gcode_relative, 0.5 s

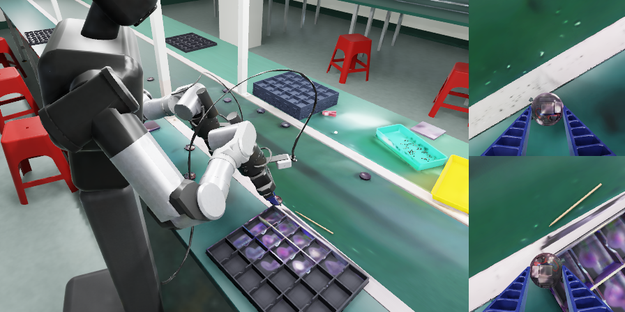R 431 -133 63, 54 -8 -84, -14 -99 1, 41. L 332 105 57, 40 -7 -91, -17 -99 0, 41. Camera 82 -803 788, 24 76 -60, 95 -30 0

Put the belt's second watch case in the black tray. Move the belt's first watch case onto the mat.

T1 G91 G1 X-12.5 Y-20.7 Z-3.0 A0.3 B1.5 C-11.6 S28.8
T2 G91 G1 X-23.4 Y-21.8 Z-4.7 A-0.1 B0.1 C0.0 S28.8
